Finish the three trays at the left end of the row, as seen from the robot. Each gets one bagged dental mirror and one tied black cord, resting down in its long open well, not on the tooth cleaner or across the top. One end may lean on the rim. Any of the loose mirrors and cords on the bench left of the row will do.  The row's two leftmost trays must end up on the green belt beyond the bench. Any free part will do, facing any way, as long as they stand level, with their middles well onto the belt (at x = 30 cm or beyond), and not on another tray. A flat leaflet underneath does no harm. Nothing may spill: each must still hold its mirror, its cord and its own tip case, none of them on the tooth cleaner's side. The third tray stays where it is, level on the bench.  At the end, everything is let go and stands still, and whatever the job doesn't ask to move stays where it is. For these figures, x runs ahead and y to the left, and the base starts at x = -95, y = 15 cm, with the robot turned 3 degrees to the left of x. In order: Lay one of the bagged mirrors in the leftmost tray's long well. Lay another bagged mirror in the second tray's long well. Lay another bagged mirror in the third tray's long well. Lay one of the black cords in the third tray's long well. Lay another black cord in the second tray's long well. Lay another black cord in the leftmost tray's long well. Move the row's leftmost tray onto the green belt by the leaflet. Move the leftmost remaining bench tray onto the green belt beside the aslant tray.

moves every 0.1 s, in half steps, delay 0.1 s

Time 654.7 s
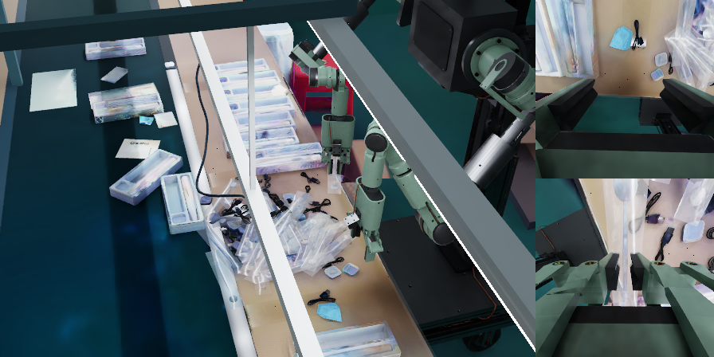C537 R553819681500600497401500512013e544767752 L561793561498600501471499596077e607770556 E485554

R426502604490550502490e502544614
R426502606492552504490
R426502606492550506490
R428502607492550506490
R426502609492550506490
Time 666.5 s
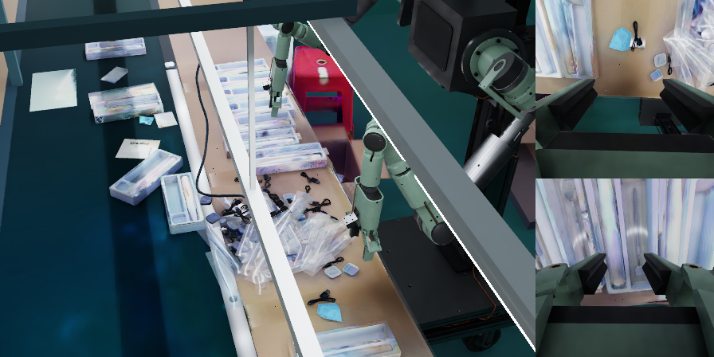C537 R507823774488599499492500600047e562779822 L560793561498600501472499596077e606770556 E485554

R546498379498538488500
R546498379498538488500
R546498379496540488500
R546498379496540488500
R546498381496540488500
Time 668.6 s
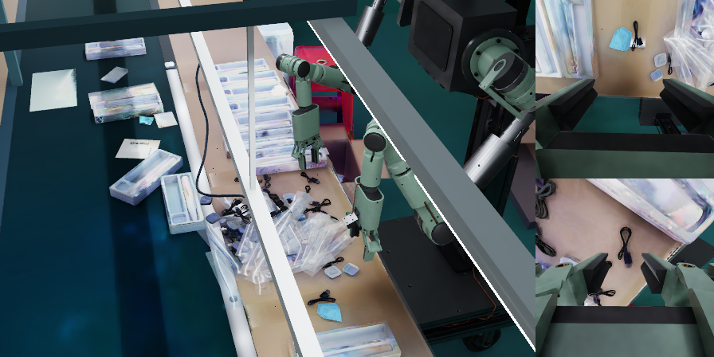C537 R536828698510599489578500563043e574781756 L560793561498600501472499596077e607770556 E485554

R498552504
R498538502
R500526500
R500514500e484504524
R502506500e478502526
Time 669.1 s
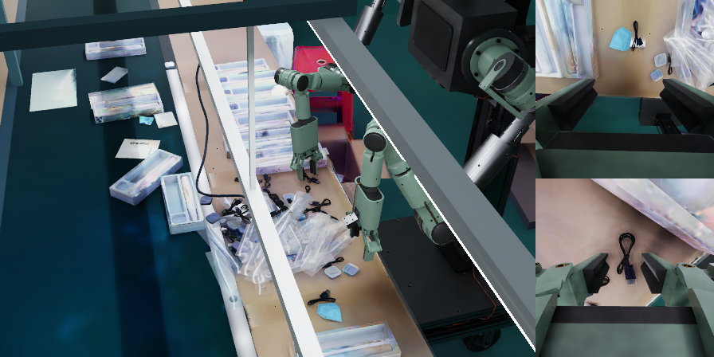C537 R536838699510599489579499562043e573783762 L560793561498600501472499596077e607770556 E485554

hold
hold
hold
hold
R498500500498500500460
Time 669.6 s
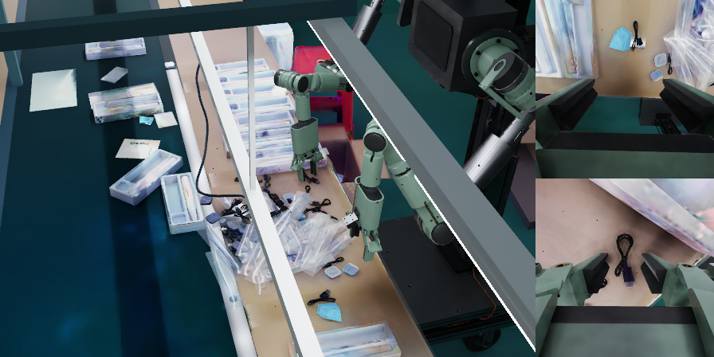C537 R536839699510599490578499562043e571783765 L560793561498600501472499596077e607770556 E485554

R498500500500500500460
R500500500500500500468
R500500500500500500473
R500500500500500500473
R500500500500500500473
R500484500
R500468500
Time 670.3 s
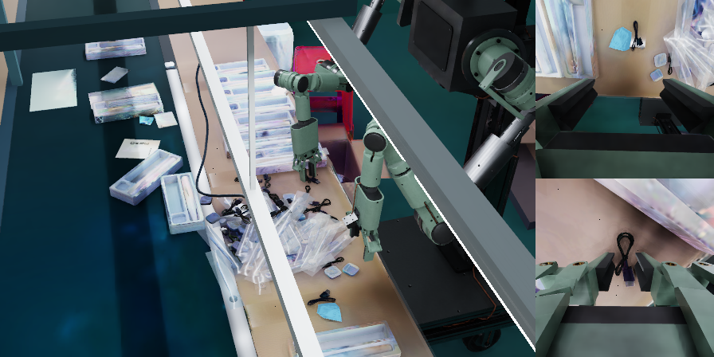C537 R536839699510599489578499562027e570783764 L560793561498600501472499596077e607770556 E485554

R500438500
R500414500
R490422518500492502490e450482501
R479440538502486504490e442486521
R463470577508474508490
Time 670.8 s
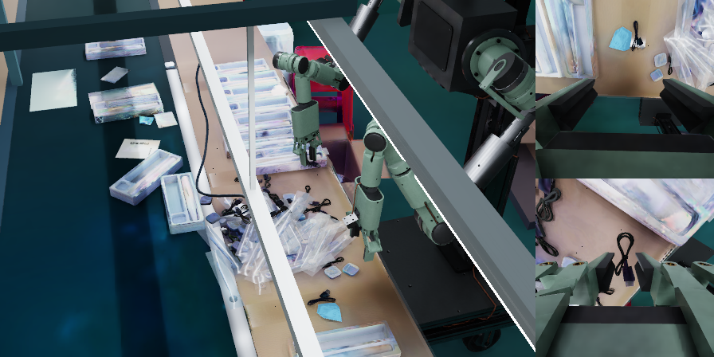C537 R535822701510599490576499565027e563780764 L560793561498600501472499596077e607770556 E485554

R452490603510462510490
R446500619510458512490
R446500621510456514490
R446502623510456514490
R444502623508458514490
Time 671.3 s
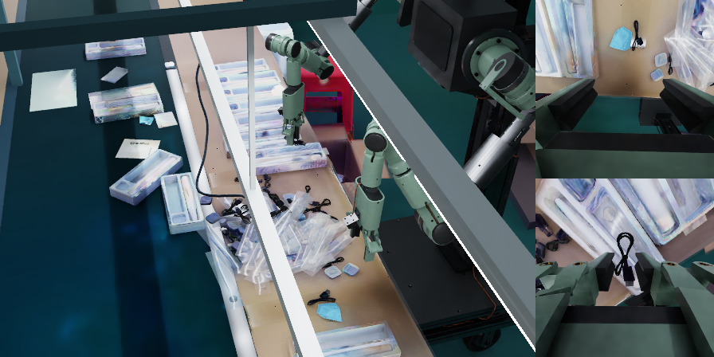C537 R522819728501600499547500588027e550779784 L561793561498600501472499596077e607770556 E485554

R444500623506458514490
R446500625506458516490e500486630
R446500625504458516490e513480638
R448502623502458514490
R446500621502458514490
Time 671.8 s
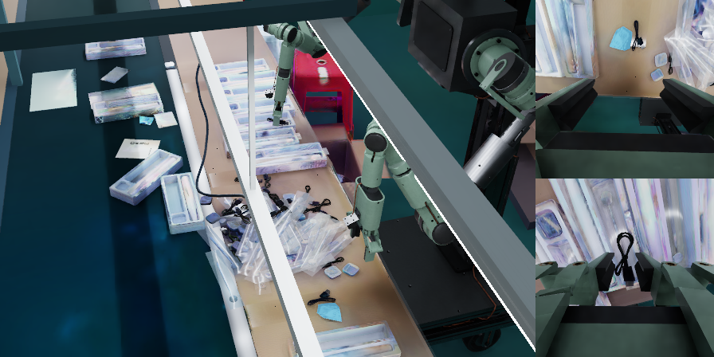C537 R508820760487599501506500600027e549775817 L561793561498600501472499596077e607770556 E485554

R448500619500460516490
R462512591500472512490
R477524564500482506490
R491538530500490502490
R498548512
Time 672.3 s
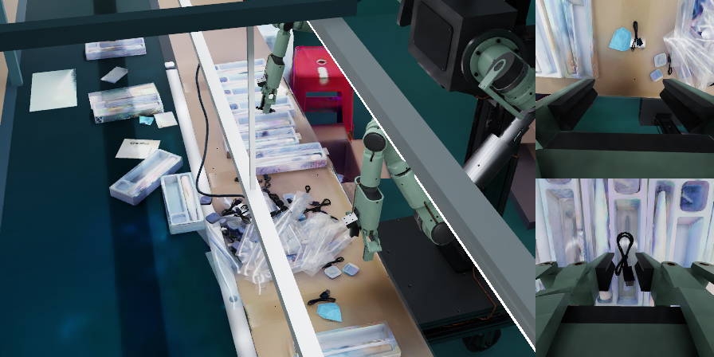C537 R498823782477597495478500598027e557765847 L560793561498600501472499596077e606770556 E485554

R500538500
R502526500e518512494
R500512500e512508496
R502504500
hold
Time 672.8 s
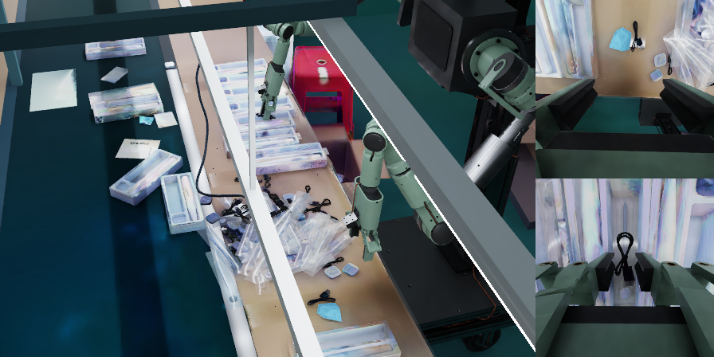C537 R498831783478597495477500597027e561767848 L560793561498600501472499596077e606770556 E485554

hold
R500500500500500500523
R500500500500500500523
R498500500500500500521
R500500500500500500508
hold
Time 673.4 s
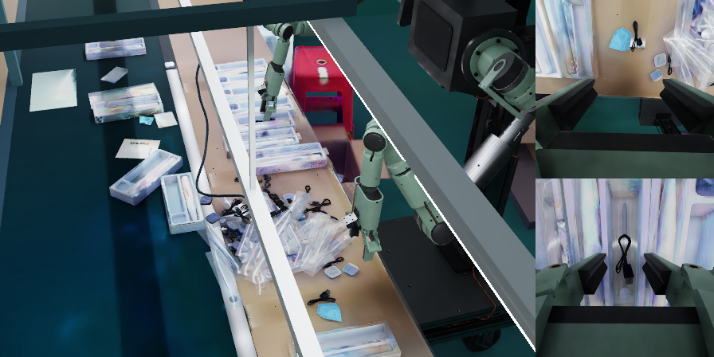C537 R498831783478597495477500597048e561767848 L560793561498600501472499596077e606770556 E485554

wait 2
R500488500
R500476500
R502464494
R502456488498496500500
R513470454498486500500
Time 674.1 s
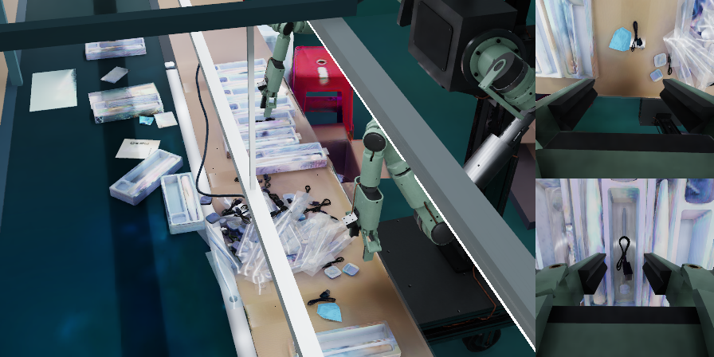C537 R499825782478597495477500597048e559766846 L560793561498600501472499596077e606770556 E485554

R523488424500478500500
R534498392500470498500
R538498379502466498500
R540498373502464498500
R538498375500464498500
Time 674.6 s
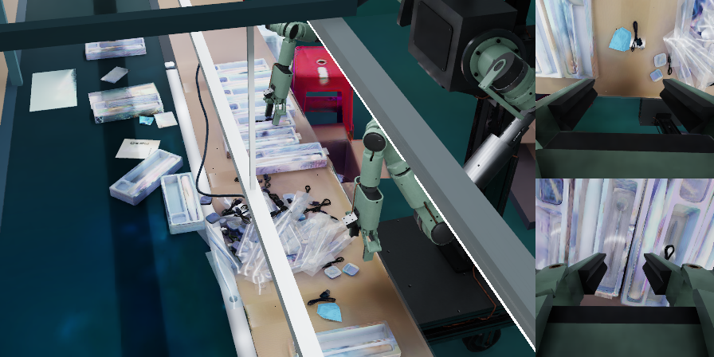C537 R506822759481598490455500589048e550771832 L560793561498600501472499596077e606770556 E485554

R540498375500464498500e476524396
R540498375500464498500e480522390
R542498373500466498500
R540498375502466500500
R540498373502464500500
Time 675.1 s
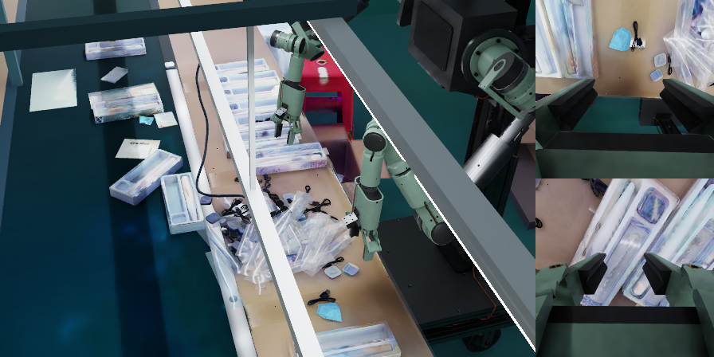C537 R516822726487598485428501570048e544775805 L560793561498600501472499596077e606770556 E485554

R542498373502464498500
R542496375502464498500
R540496375500464500500
R540498379500466500500
R538498385502468498500
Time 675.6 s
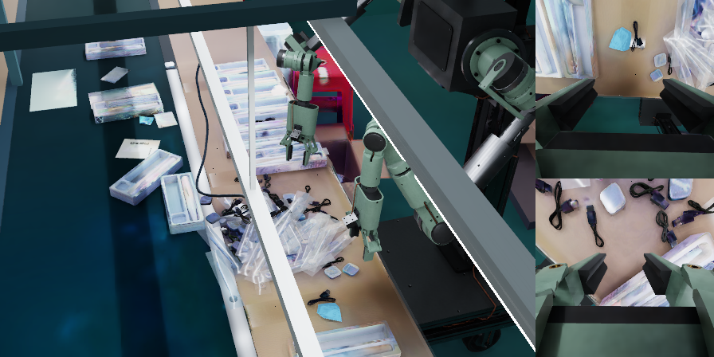C537 R527822694493598484409500543048e540772778 L560793561498600501472499596077e606770556 E485554

R527496416502478500500
R519496446500486500500e515492450
R510498476500492500500e514500476
R504500494
hold
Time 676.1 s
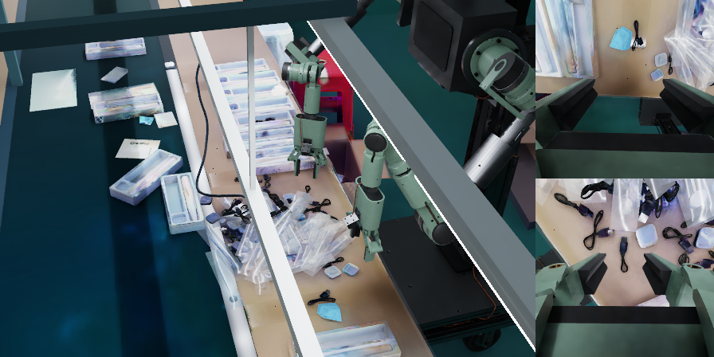C537 R532822678496599484404500527048e541769763 L561793561498600501472499596077e607770556 E485554

hold
R502508504500500500487
R504518506500498500487
R504538508500498500490
R504554508
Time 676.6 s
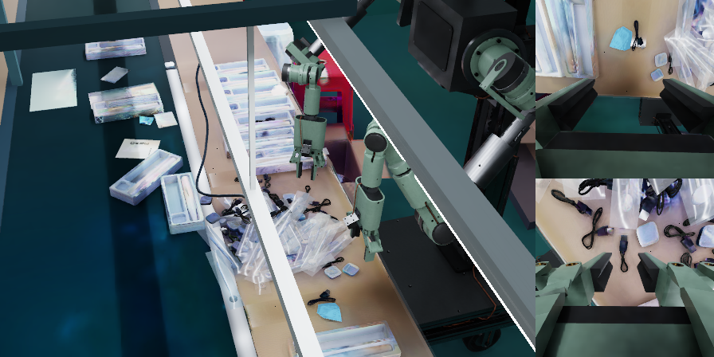C537 R532825678496599483404501527033e541770764 L561793561498600501472499596077e607770556 E485554

R504558506
R502554504
R500538502
R502524502
R500514500
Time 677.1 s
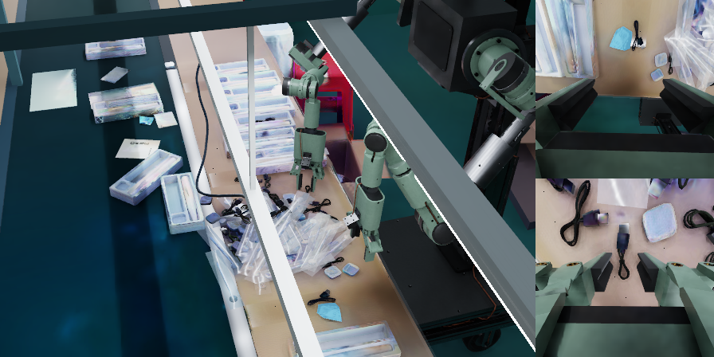C537 R533837679496599483404501527033e545774768 L561793561498600501472499596077e607770556 E485554

R500508500
hold
hold
hold
hold
R500500500500498500466
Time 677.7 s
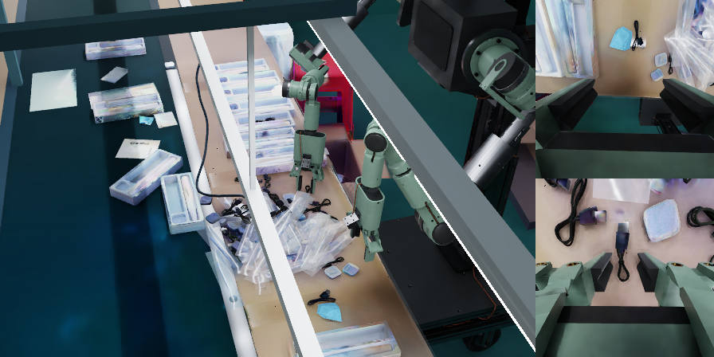C537 R533838679496599483404500527033e545774768 L561793561498600501472499596077e607770556 E485554

R500500500500498500466
R500500500500500500476
R500500500500500500484
R500500500500500500484
R500500500500500500484
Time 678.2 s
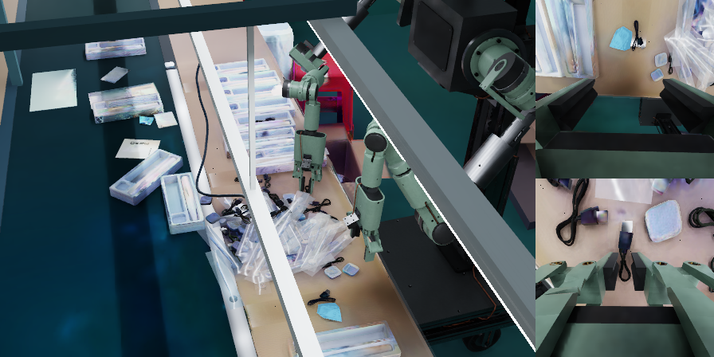C537 R533838679496598483404501526017e545774768 L561793561498600501472499596077e607770556 E485554

R500484500
R500468500
R500438500
R500412500
R494422520502508498490
R487442542506518498490
